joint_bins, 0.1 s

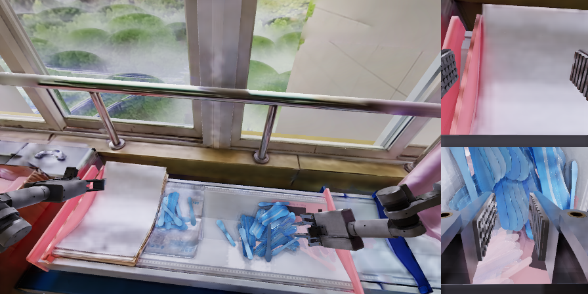R joints -36 49 -9 -120 8 46 16, 387 -263 69, 37 38 -85, 86 22 47, 26. L joints 90 87 -74 -122 8 73 -37, 479 441 160, 72 1 -69, 0 -100 -1, 81. Torso joints 144. Base. Camera 58 4 747, 72 1 -69, 4 -100 3

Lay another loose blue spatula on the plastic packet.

129 127 122 130 122 124 132 87 128 128 128 128 128 128 128 255 128 128 128 128
